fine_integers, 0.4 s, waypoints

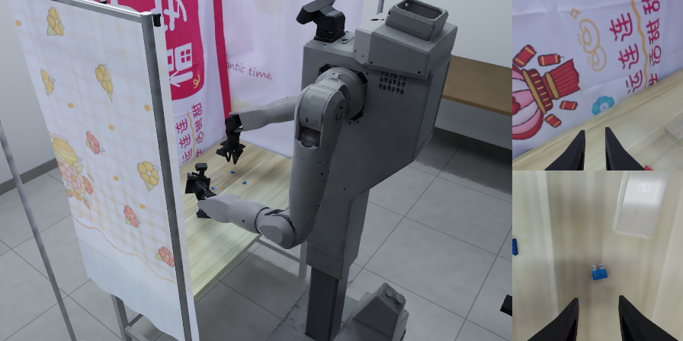R 646 -201 78, 6 6 -100, 100 2 6, 33. L 634 100 173, 87 -49 -1, -48 -85 -23, 16. Base. Camera -519 1283 1311, 47 -68 -56, -82 -57 0
64622,-20095,7794,-21981,-22397,-1250,3265,63367,10036,17336,19563,-7638,20664,1611,0,0,0

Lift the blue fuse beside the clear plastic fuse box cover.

65303,-20057,6833,-21276,-23082,-751,3198,63747,9194,17398,18890,-7917,20947,1654,0,0,4
